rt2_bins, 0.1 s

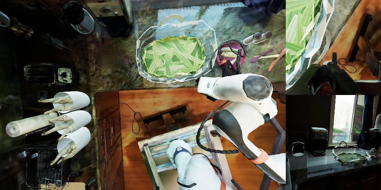R 401 -204 392, 0 3 -100, -96 -28 -1, 52. Camera 490 51 1066, -4 9 -100, -31 -95 -7

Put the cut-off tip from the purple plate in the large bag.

0 129 121 126 128 128 128 105
